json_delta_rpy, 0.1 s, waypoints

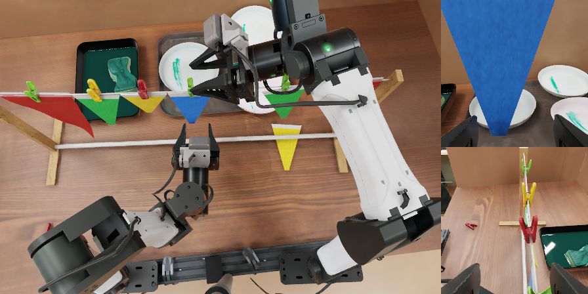R 330 19 393, -1 95 -33, 100 0 -2, 47. L 317 35 189, 100 -4 1, -4 -100 -3, 54. Camera 50 -6 853, 32 -2 -95, -5 -100 0

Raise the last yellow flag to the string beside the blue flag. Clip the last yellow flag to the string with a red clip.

{"right": {"position": {"x": -5.4, "y": -26.9, "z": 4.1}, "rotation": {"roll": -3.2, "pitch": 1.8, "yaw": -5.8}, "grip": 0.81}, "left": {"position": {"x": -15.9, "y": 13.9, "z": -3.2}, "rotation": {"roll": 1.7, "pitch": 3.2, "yaw": 1.2}, "grip": 0.63}}
